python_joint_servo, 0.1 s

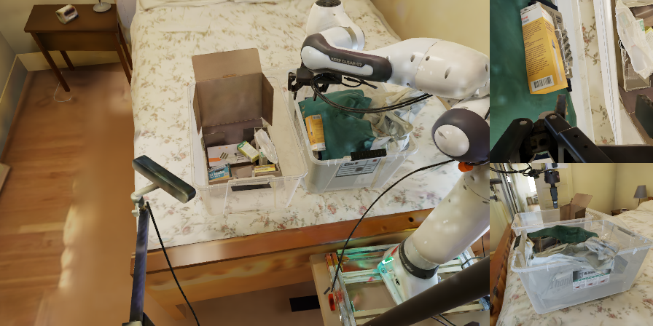R joints 28 8 0 -101 2 109 36, 526 291 293, -1 3 -100, 14 99 3, 66. Camera -293 587 1103, 57 -6 -82, -10 -99 0
arm.servo_j([0.486, 0.136, 0.005, -1.770, 0.034, 1.902, 0.636])
arm.gripper.move(0.066)

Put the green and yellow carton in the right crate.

arm.servo_j([0.495, 0.081, 0.015, -1.839, 0.020, 1.886, 0.579])
